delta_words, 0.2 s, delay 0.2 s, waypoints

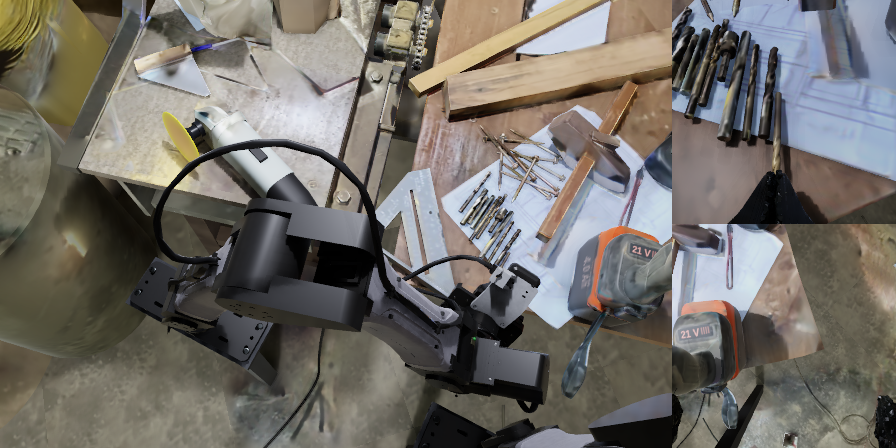R 480 499 139, 19 90 40, 89 2 -46, 94. L 227 777 212, 43 55 72, 82 9 -56, 3. Camera 801, 0 93 37, 100 0 0

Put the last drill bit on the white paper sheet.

R right 0 L right 18 up 19 away 1 ccw 1 tipright 5 close 3
